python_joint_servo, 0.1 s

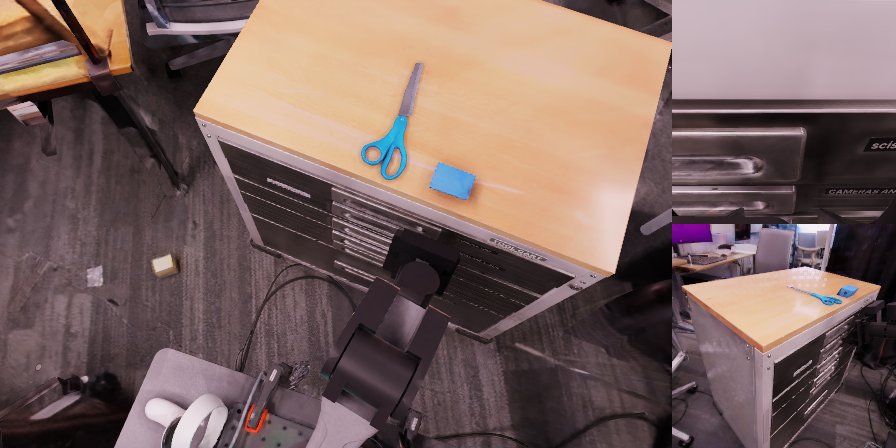R joints -3 135 45 66 -6 -3, 475 -11 -167, 92 5 -39, 6 -100 0, 63. Camera 148 1 763, 31 16 -94, 45 -89 0
arm.servo_j([-0.057, 2.352, 0.790, 1.158, -0.102, -0.047])
arm.gripper.move(0.063)

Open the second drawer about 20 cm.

arm.servo_j([-0.050, 2.361, 0.816, 1.108, -0.099, -0.043])
arm.gripper.move(0.064)
